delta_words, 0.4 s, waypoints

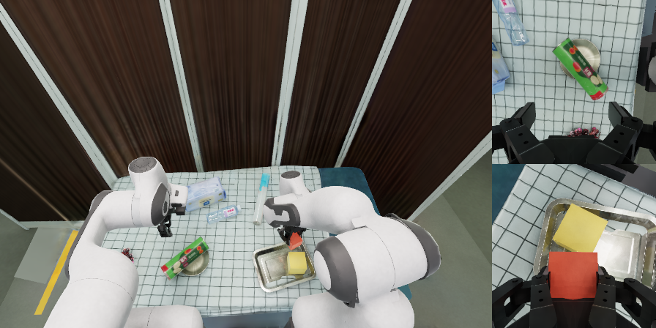R 195 1009 448, 12 94 -32, -90 -3 -44, 43. L -272 824 428, -1 100 1, 5 1 -100, 85. Camera 1139, 0 76 65, 100 0 0

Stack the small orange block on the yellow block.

R right 17 up 8 near 67 cw 27 tipright 2 close 1
